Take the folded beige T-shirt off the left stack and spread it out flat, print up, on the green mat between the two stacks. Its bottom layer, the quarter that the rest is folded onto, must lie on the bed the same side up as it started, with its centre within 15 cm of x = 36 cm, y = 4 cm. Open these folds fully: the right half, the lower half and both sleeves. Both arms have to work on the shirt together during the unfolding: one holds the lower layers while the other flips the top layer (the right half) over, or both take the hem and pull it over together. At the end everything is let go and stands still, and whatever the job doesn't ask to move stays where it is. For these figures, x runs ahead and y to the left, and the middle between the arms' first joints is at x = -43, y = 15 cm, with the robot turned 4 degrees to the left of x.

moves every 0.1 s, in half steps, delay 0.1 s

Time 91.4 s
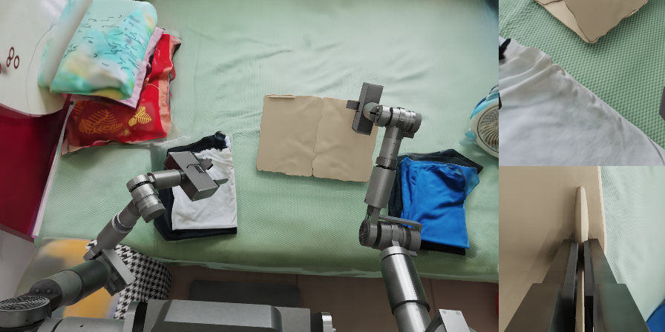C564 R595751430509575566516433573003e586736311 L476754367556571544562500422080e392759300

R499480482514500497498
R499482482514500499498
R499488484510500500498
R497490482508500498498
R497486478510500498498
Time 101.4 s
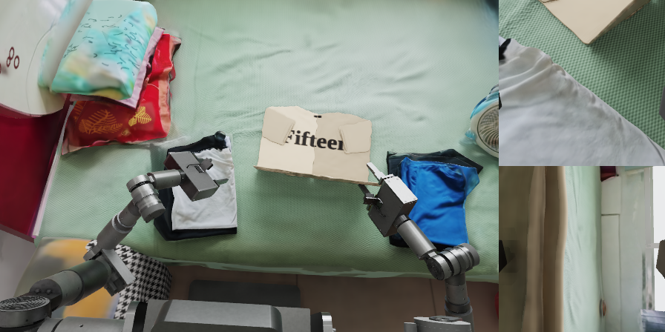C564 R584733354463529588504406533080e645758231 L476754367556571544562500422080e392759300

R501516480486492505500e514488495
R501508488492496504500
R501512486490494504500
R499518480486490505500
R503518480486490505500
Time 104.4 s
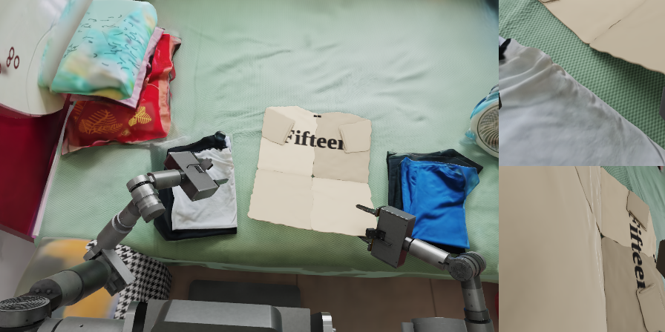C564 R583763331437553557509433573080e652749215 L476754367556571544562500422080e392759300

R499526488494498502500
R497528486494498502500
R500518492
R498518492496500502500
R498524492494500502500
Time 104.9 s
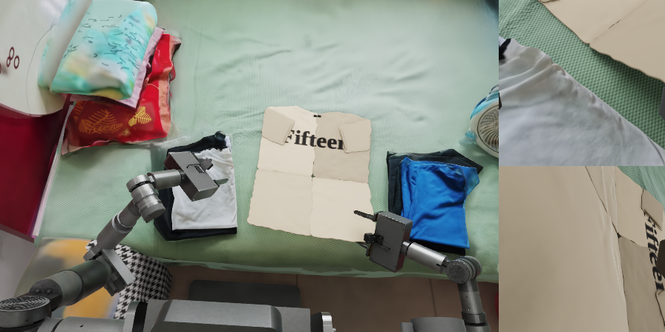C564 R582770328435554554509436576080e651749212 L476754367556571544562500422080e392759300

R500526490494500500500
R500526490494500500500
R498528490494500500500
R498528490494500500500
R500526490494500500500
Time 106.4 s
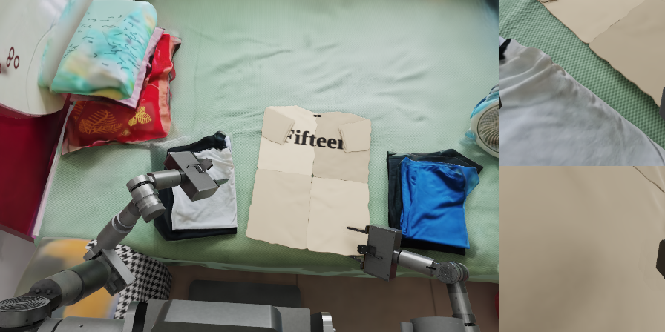C564 R581790320434562541511453588080e648751211 L476754367556571544562500422080e392759300

R499516480486500501500
R499514482488500503500
R500494490490504500492
R500476496490506499492
R500470500492506498500
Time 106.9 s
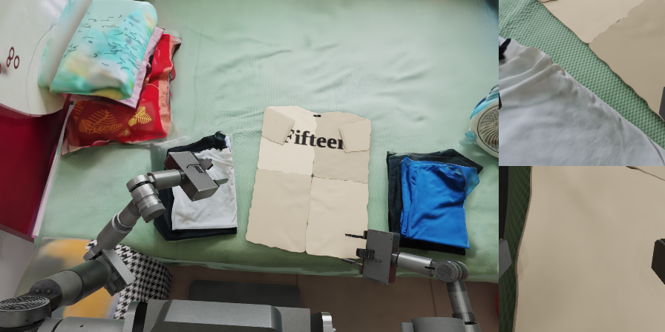C564 R580792315433566534513465593074e649750212 L476754367556571544562500422080e392759300

R502472502494506496500
R502472500494506496500
R500472500492506498500
R500474504494504498491e503504522
R502472510496504498491
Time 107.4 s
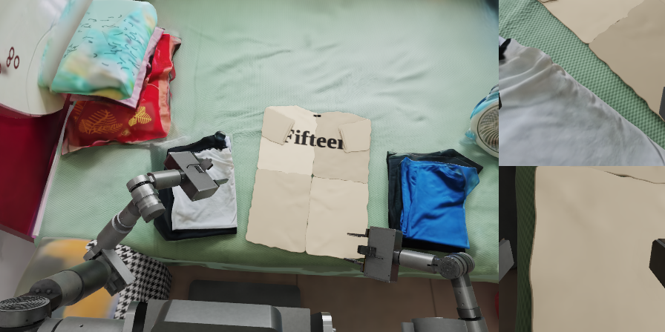C564 R580785314437570532518473595070e653749216 L476754367556571544562500422080e392759300

R501470512494504500483
R503470514494504498485
R503470514496506498495
R501472514496504498500
R501472512494504498500
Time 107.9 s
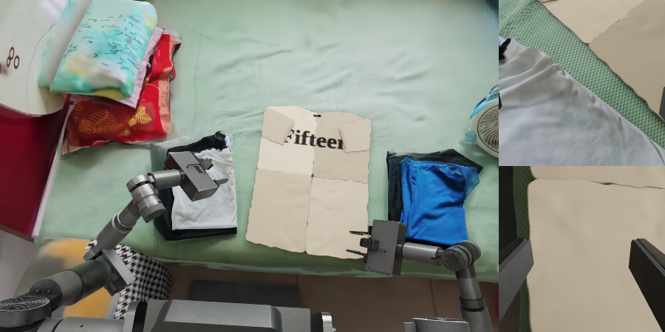C564 R581777317439573530522479595051e654750224 L476754367556571544562500422080e392759300

R501470514496504498500
R501472514496504498500
R499474514494506498500
R499472514496506498500
R499470516496504500500
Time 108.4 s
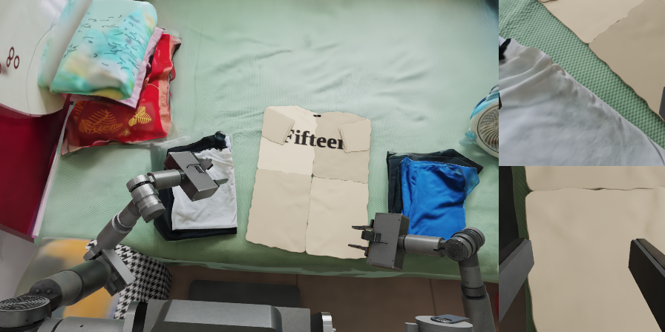C564 R581771319441576528526485595050e655750234 L476754367556571544562500422080e392759300

R499472514494504500500
R499472516494504498500
R497470516496504498500
R497472514498504500500
R498486508
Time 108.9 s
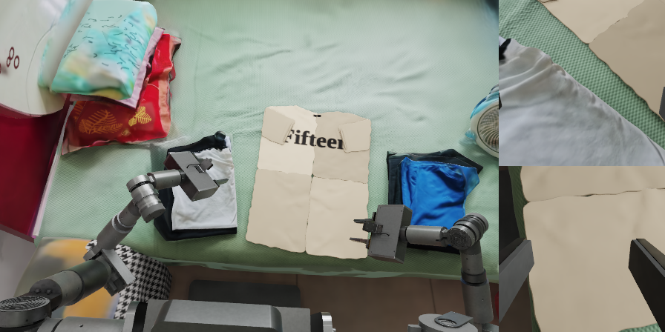C564 R581764322443578526530490595050e654749244 L476754367556571544562500422080e392759300

R500496504
hold
hold
L504502504e502500500
L515508517500496498500e508498504
L530514535498488496500e518496505
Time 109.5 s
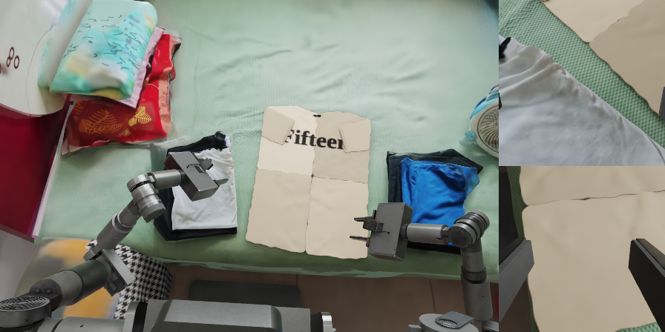C564 R581763323443578526530490595050e654749246 L476755368555571544563500422080e392759300

L542524546496484496500e528494509
L555530557498482494500e537492510
L563534565500482494500e543490512
L571538567502482494500e549488512
L575540566504480496500e553486513
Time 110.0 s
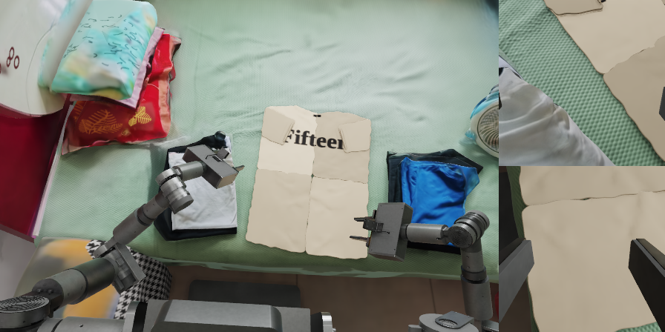C564 R581763323443578526530490595050e654749246 L489763383551569552575495434080e400757302

L579544564504482496500e557482513
L585544556506486496500e557480513
L583542550510490498500e557478511
L584538540510494498500e555478511
L580538532510496500500e555476509
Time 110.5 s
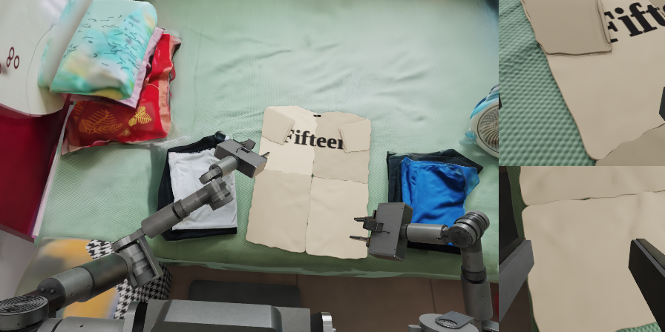C564 R581763323443578526530490595050e654749246 L510774399545562564583495445080e414753305

L575534522510500500500e550476507
L569530513508502500500e544478506
L559526509508504500500e538480504
L550518504506506500500e530484503
L536516500e524486503
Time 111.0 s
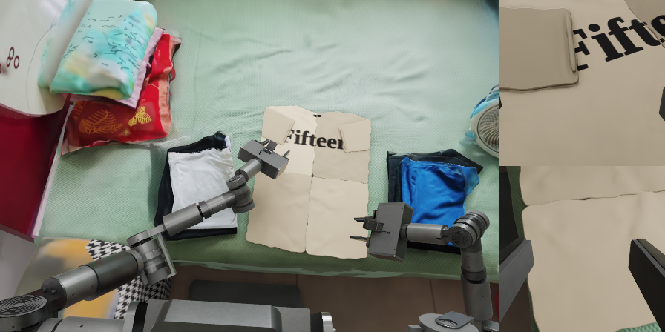C564 R581763323443578526530490595050e654749246 L528782404547556569583499444080e426747307

L520508499502502500500e514492501
L510500500e504498500
hold
hold
hold
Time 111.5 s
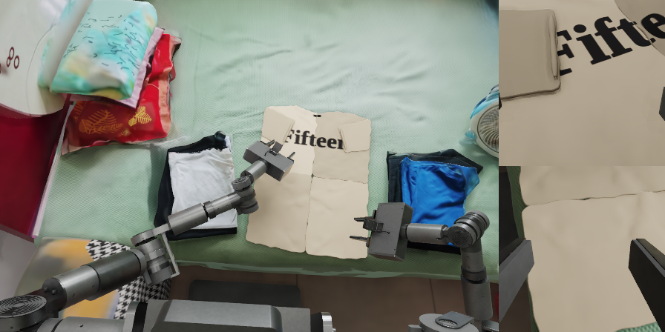C564 R581763323443578526530490595050e654749246 L532784404548555569582500443080e429746307

hold
L500512498
L500522498
L498524500
L500522500
L500520500
L500518498
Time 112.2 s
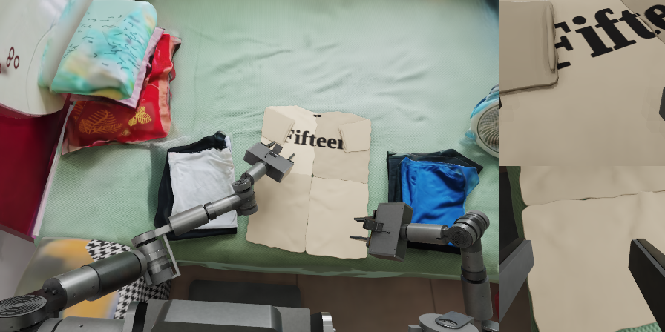C564 R581763323443578526530490595050e654749246 L532788405548555569582501443080e429746307

L500516498
L500514500
L498512500
L498510500
L500510500
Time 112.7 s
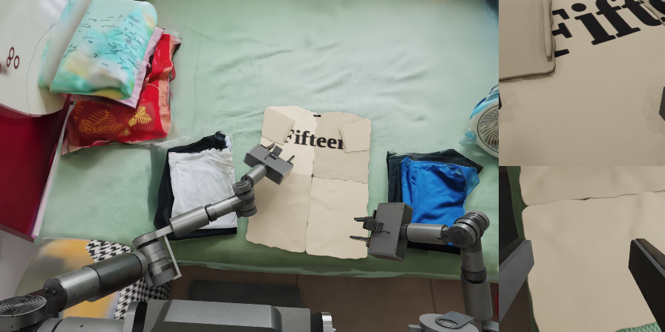C564 R581763323443578526530490595050e654749246 L532791405548555569582501443080e430747306

L500508500
L500508500
L500508500
L500508500
L500508500
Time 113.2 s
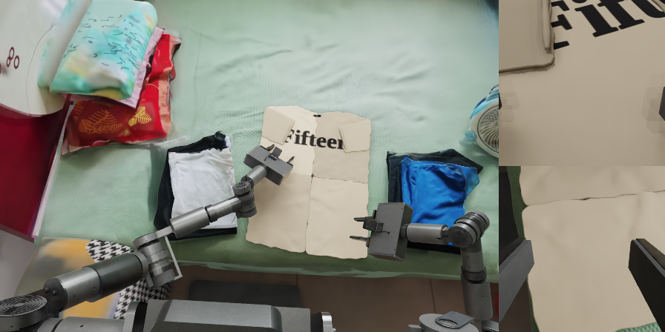C564 R581763323443578526530490595050e654749246 L532793405548555569582501443080e430747305

L500506500
L500504500
L500506498
L500506498
L500506500
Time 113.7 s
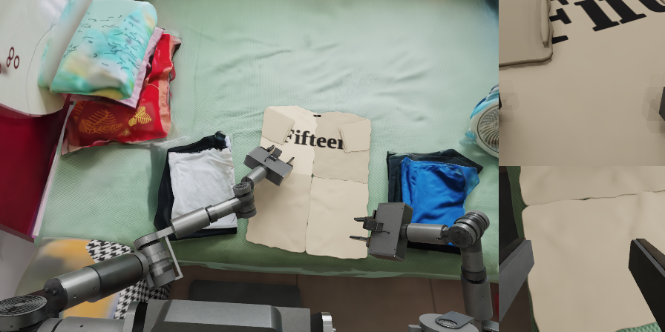C564 R581763323443578526530490595050e654749246 L532795405548555569582501443080e430747305

L500506500
L500506500
L498506500
L498506500
L498506500
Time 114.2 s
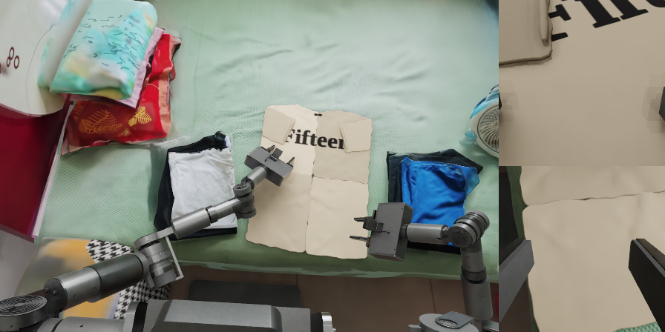C564 R581763323443578526530490595050e654749246 L533795405548554569582501442080e431747305

L500506500
L500506498
L498504498
L498504500
L498504500
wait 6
R500500508500502500500e496502506
R505500526502508500500e493506512
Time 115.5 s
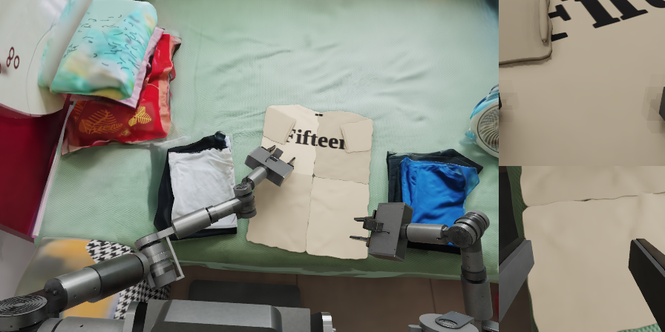C564 R580763323443578526531490595050e654750247 L534795405549554569581501442080e431747305

R513496551504514500500e485510521
R520494577506520502500e477514529
R525492599508526504500e470518536
R532492613508532504500e462520544
R538492624508536504500e454520550
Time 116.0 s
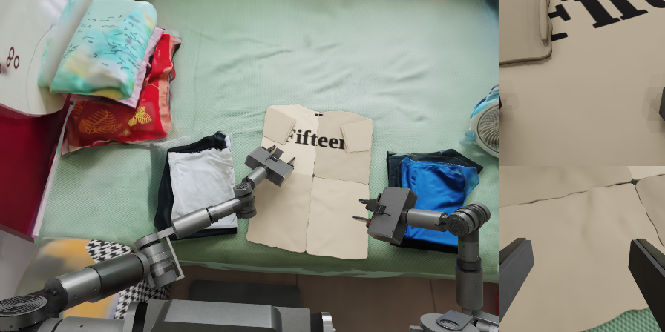C564 R586763341449577539547487587050e648753254 L534795405549554569581500442080e431747305

R543494630508538506500e447520557
R547496632506540506500e441518563
R549500630504540506500e435514569
R548504628502540506500e431508572
R540512618498540506500e428502574
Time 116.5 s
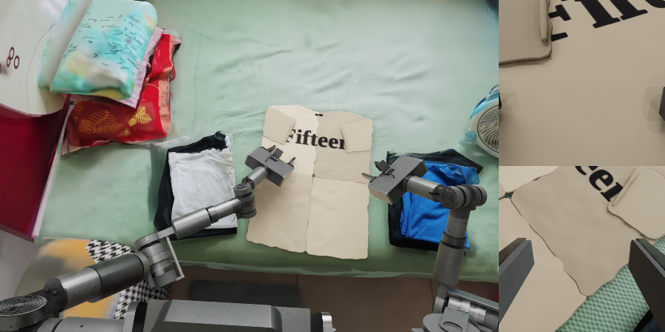C564 R601763377467573560577484562050e634757269 L534795405549554569581500442080e431747305

R534516610496538504500e422498574
R525524601494536502500e420492574
R510528590492532500500e417486570
R498532578490528499500e417480566
R485532569490524499500e419476562
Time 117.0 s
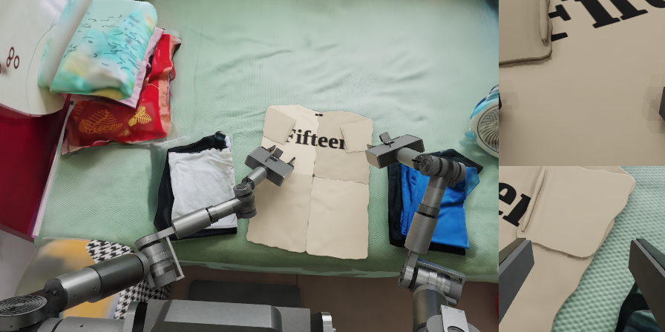C564 R611771404490576564594486532050e614755288 L534795405549554569581500442080e431747305

R473530559490518497500e419472556
R464528550488514495500e422468552
R456524540488512493500e426466546
R452520532490508491500e432468537
R451512528492504490500e437468531
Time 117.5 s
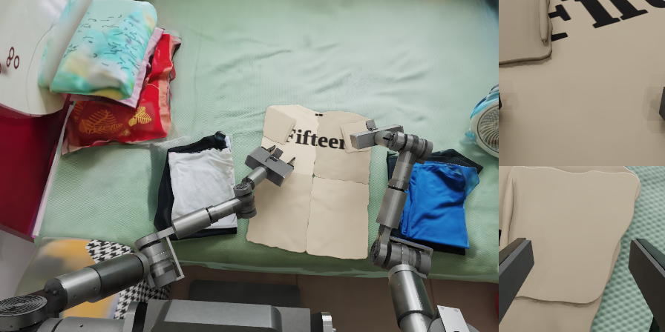C564 R606779417506583555597482517050e594748301 L534795405549554569581500442080e431747305

R451508522494502492500e445470527
R455504518494500492500e455474520
R463502512496500492500e465478516
R470498509498500496500e472484509
R482500505e484490507
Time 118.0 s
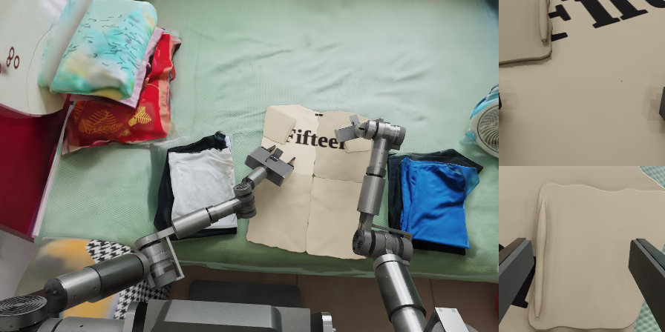C564 R596782422514585550595475516050e582741307 L534795405549554569581500442080e431747305

R492500502e494496502
hold
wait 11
R502510496500502498500
R502522492
R500524490500502500500
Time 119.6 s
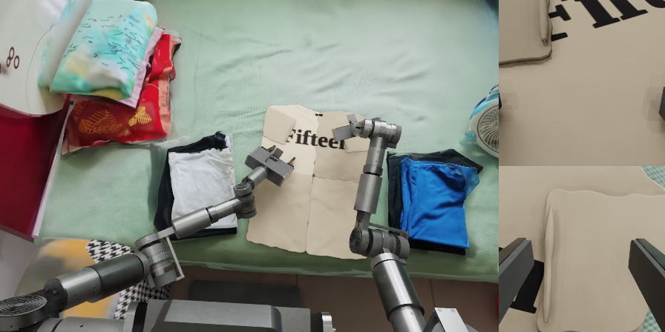C564 R595782422515585550595475515050e580741307 L534795405549554569581500442080e431747305

R501526488
R501522490500504500500
R501520490
R502518494
R502518498
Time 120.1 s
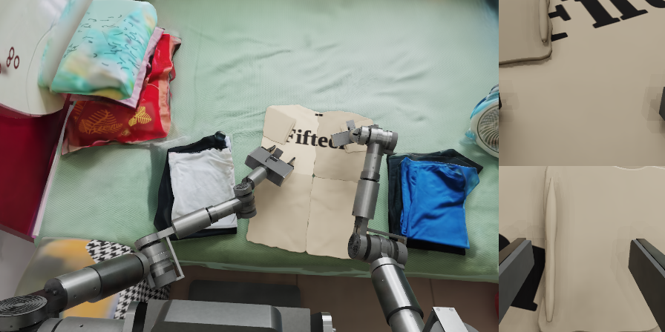C564 R595788420516585550596475513050e580744304 L534795405549554569581500442080e431747305

R502516500
R502514498
R502512498
R502510500
R502510500
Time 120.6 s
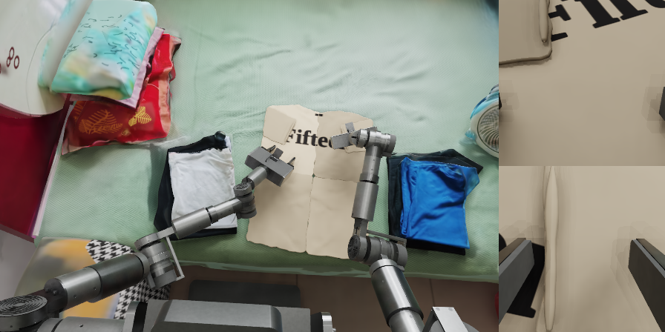C564 R595791420516585550596474513050e580745304 L534795405549554569581500442080e431747305

R504510498
R504508498
R504508500
R502508500
R502506498
